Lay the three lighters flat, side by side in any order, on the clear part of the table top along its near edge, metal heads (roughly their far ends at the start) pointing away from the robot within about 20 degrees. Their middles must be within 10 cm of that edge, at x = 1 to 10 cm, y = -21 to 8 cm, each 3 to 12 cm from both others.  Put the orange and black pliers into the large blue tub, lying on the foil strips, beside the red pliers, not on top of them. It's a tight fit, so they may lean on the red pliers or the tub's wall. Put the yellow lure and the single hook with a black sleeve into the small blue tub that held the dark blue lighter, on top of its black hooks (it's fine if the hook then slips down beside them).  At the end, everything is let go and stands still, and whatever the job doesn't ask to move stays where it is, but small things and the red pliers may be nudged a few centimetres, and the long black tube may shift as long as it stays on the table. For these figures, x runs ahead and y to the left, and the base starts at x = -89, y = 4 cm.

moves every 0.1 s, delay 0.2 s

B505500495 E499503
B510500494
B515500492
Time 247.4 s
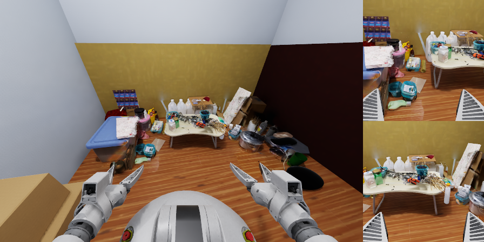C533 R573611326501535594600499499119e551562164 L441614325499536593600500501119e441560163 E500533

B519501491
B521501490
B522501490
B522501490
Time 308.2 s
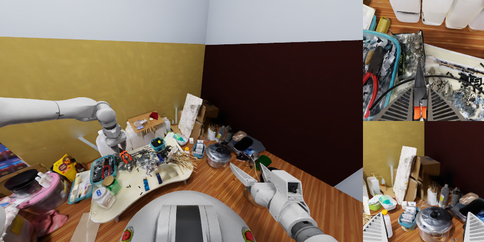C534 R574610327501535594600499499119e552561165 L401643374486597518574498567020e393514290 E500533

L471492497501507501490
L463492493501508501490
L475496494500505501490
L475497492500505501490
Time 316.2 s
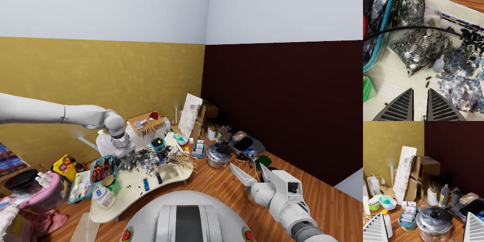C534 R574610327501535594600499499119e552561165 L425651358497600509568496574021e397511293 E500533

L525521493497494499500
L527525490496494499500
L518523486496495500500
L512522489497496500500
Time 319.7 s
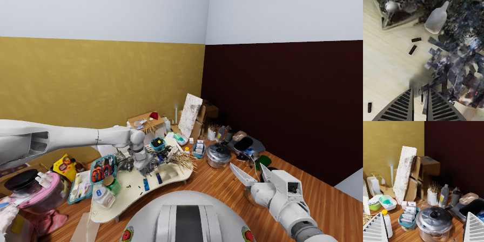C534 R574610327501535594600499499119e552561165 L444675354501600502553498585021e401536300 E500533

L500500500500500500500
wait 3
L500500501500500500495
L500500501500500500495
L500500500500500500495
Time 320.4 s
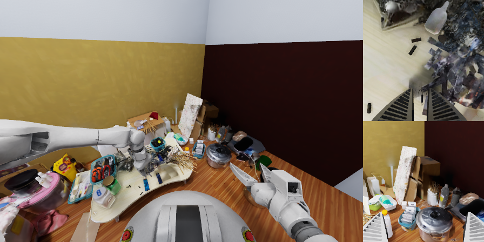C534 R574610327501535594600499499119e552561165 L444676354501600502553498585021e401537300 E500533

L500501500500500500495
L500501500500500500495
L500500500500500500495
L500500501500500500495
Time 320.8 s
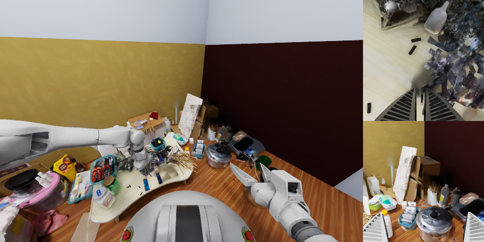C534 R574610327501535594600499499119e552561165 L444676354501600502553498585012e401537300 E500533

L500500501500500500495
L500500500500500500495
L500500499500500500495
L500500499500500500495
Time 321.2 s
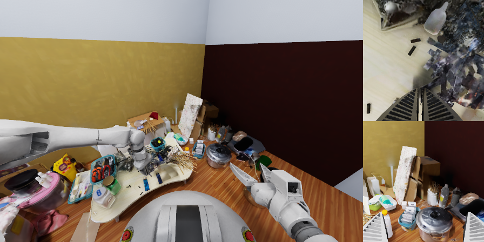C534 R574610327501535594600499499119e552561165 L444676354501600502553498585006e401537300 E500533

L500501500500500500495
L500492500500500500509
L500483499
L500486499500500500495
L500493501500500500495
L500498499500500500495
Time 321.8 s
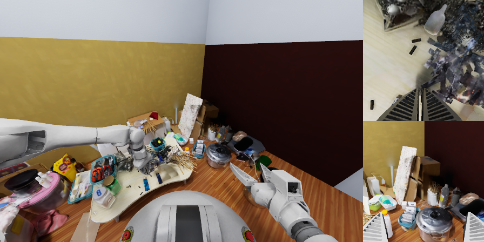C534 R574610327501535594600499499119e552561165 L444672354501600502553497584005e400535300 E500533

L500499499500500500509
hold
hold
hold
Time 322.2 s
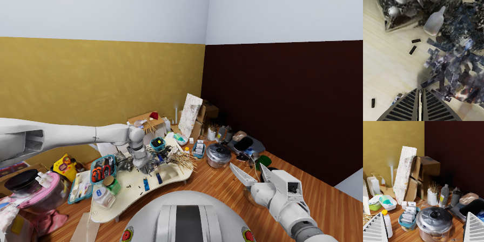C534 R574610327501535594600499499119e552561165 L444671354501600503553497584005e400535299 E500533

L500503500
L500506499
L500508499
L500508500
L500508500
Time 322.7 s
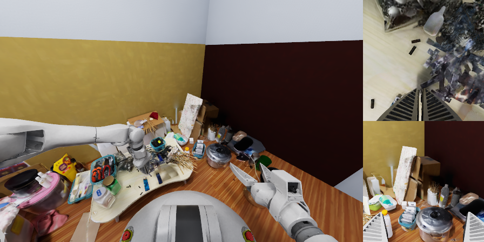C534 R574610327501535594600499499119e552561165 L444672354501600503553497585005e400535299 E500533

L500508500
L500507499
L500505499499501500514
L501503499499501500509
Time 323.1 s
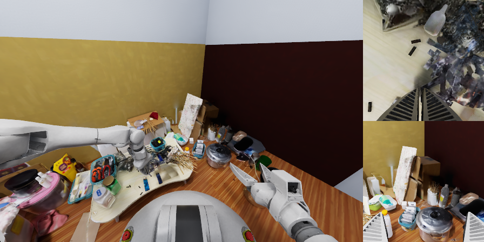C534 R574610327501535594600499499119e552561165 L444674354501600503553497585005e401536300 E500533

L501502499e499505498
L501501498e498505497
L498503497
L499503498
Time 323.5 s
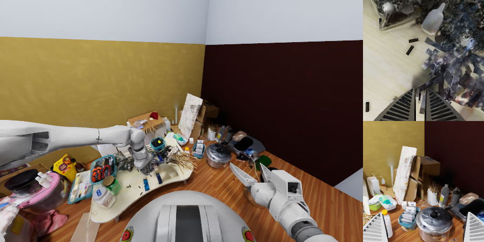C534 R574610327501535594600499499119e552561165 L445675355501600502553498585015e401537300 E500533

L500500501
hold
hold
hold
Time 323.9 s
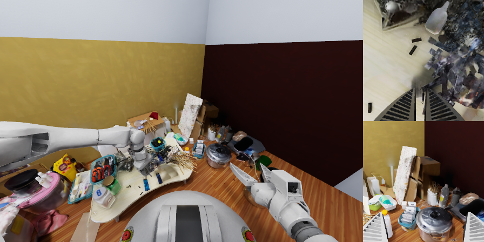C534 R574610327501535594600499499119e552561165 L444675354501600501553498585014e401538300 E500533

hold
L500500499500500500495
L499500499500500500495
L500500500500500500495
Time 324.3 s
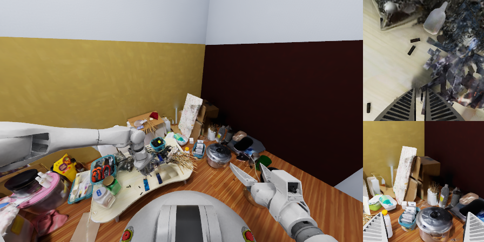C534 R574610327501535594600499499119e552561165 L444675354501600502553498584013e401538300 E500533

L500501500500500500495
L500501500500500500495
hold
hold
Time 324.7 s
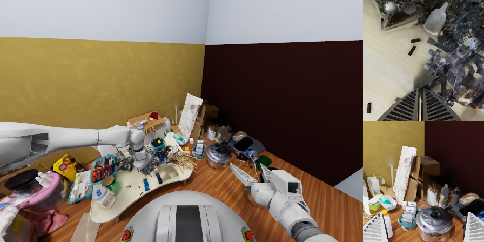C534 R574610327501535594600499499119e552561165 L444675354501600502553498584004e401538300 E500533

hold
L500492500500500500509
L500482500
L500485501501500500496
L499494502
hold
